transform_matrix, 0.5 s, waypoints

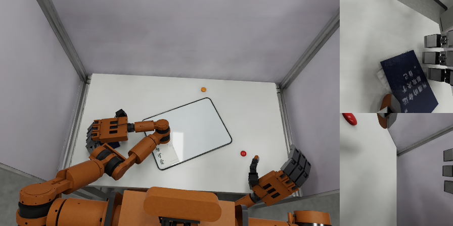R 334 -428 94, 77 0 -63, -1 100 -1, 114, tips -129 -30 147, -226 -162 111, -204 -195 108, -176 -221 95. L 387 348 20, -12 -15 -98, -85 52 3, 75, tips -130 51 137, -176 144 123, -142 165 127, -115 189 116. Camera 1 30 1214, 42 2 -91, 10 -99 2
right matrix: -0.633 -0.006 0.774 0.334 -0.012 1.000 -0.002 -0.428 -0.774 -0.010 -0.633 0.094; gripper: 0.114; thumb: -0.129 -0.030 0.147; index: -0.226 -0.162 0.111; middle: -0.204 -0.195 0.108; ring: -0.176 -0.221 0.095
left matrix: -0.504 -0.855 -0.121 0.387 -0.843 0.518 -0.145 0.348 0.187 0.029 -0.982 0.020; gripper: 0.075; thumb: -0.130 0.051 0.137; index: -0.176 0.144 0.123; middle: -0.142 0.165 0.127; ring: -0.115 0.189 0.116

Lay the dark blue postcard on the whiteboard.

right matrix: -0.633 -0.004 0.774 0.334 -0.011 1.000 -0.003 -0.428 -0.774 -0.011 -0.633 0.094; index: -0.225 -0.162 0.112
left matrix: -0.502 -0.857 -0.120 0.385 -0.845 0.515 -0.143 0.349 0.184 0.030 -0.982 0.046; gripper: 0.074; thumb: -0.129 0.050 0.137
